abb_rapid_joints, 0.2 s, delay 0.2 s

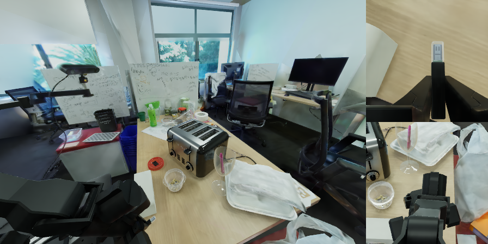R joints -15 78 30 -15 -11 -21, 279 -41 87, 48 7 -87, 15 -99 0, 8. Camera 297 -275 523, 45 78 -44, 86 -51 -4
MoveAbsJ [-15.2,77.6,29.6,-14.8,-11.2,-20.9], vmax, fine, tool0;
g_MoveTo 7.9;

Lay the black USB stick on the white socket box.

MoveAbsJ [7.5,78.2,34.5,-17.3,-3.2,-5.8], vmax, fine, tool0;
g_MoveTo 0.8;
